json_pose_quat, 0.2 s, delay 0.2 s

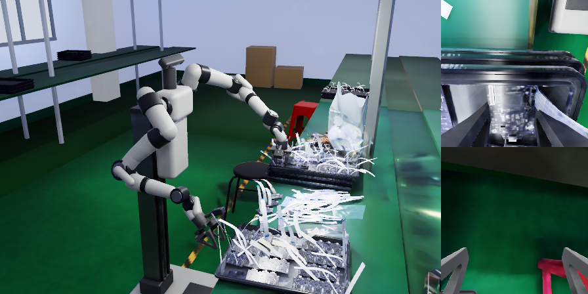R 379 -306 -52, 75 -12 -65, 3 -98 21, 89. L 499 234 83, 0 -3 -100, -100 -5 0, 40. Base. Camera 870 -1575 846, -33 88 -34, 93 36 0
{"right": {"position": [0.379, -0.306, -0.052], "rotation": [0.093, 0.908, 0.057, 0.406], "gripper": 0.089}, "left": {"position": [0.499, 0.234, 0.083], "rotation": [0.009, 0.723, -0.691, 0.009], "gripper": 0.040}, "base": [0.000, 0.000, 0.000]}

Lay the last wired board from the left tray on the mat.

{"right": {"rotation": [0.093, 0.907, 0.057, 0.406]}, "left": {"position": [0.496, 0.230, 0.092], "rotation": [0.101, 0.716, -0.684, 0.099], "gripper": 0.034}, "base": [0.000, 0.000, -0.001]}
